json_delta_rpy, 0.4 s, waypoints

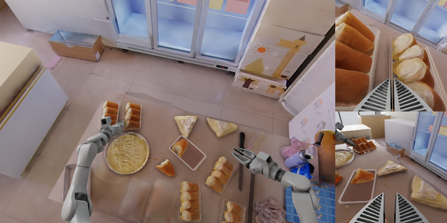R 447 -331 191, 62 61 -50, 70 -71 0, 19. L 696 349 38, 71 -21 -67, 3 -95 32, 3. Camera 72 35 1294, 49 1 -87, 1 -100 0

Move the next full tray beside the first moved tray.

{"right": {"position": {"x": 0.0, "y": 0.1, "z": 0.0}, "grip": 0.17}, "left": {"position": {"x": 1.0, "y": 2.8, "z": -0.4}, "rotation": {"roll": 0.4, "pitch": -0.1, "yaw": 0.1}, "grip": 0.01}}
